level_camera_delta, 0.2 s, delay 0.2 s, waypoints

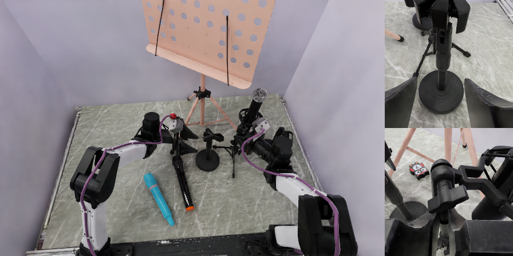R 166 738 472, -64 8 76, 76 -1 65, 10. L -5 774 462, 100 9 -4, -4 -5 -100, 61. Camera 924, -2 82 57, 100 2 0

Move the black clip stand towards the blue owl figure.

R500500500500500500490 L504495495506494501499
